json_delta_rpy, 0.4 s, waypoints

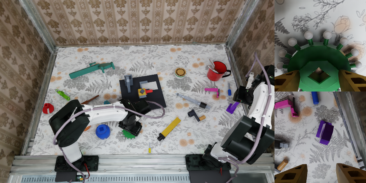R 245 -463 164, 25 -9 -96, -36 -93 0, 34. L 161 54 23, 2 -1 -100, -50 -86 0, 46. Camera -161 0 965, 50 2 -87, 0 -100 -2

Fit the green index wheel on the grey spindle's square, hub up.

{"right": {"position": {"x": 0.0, "y": 0.1, "z": -0.2}}, "left": {"position": {"x": -2.6, "y": 5.2, "z": 8.3}, "rotation": {"roll": 1.4, "pitch": 0.3, "yaw": 0.2}, "grip": 0.00}}
